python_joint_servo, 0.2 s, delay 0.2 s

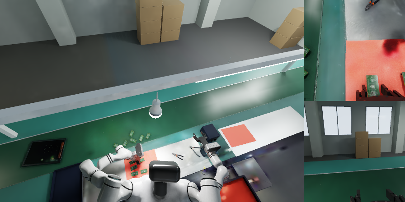R joints -10 121 -55 -103 -103 -60 118, 419 -334 226, 93 24 -28, 25 -97 0, 64. L joints -21 -87 128 105 122 65 -155, 256 132 34, 10 -36 -93, -96 -27 0, 40. Camera -78 63 1262, 62 -1 -78, 3 -100 3
right.servo_j([-0.173, 2.107, -0.962, -1.796, -1.789, -1.056, 2.052])
right.gripper.move(0.064)
left.servo_j([-0.366, -1.511, 2.237, 1.831, 2.131, 1.127, -2.702])
left.gripper.move(0.040)

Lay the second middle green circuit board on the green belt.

left.servo_j([-0.368, -1.549, 2.258, 1.784, 2.157, 1.103, -2.689])
left.gripper.move(0.000)
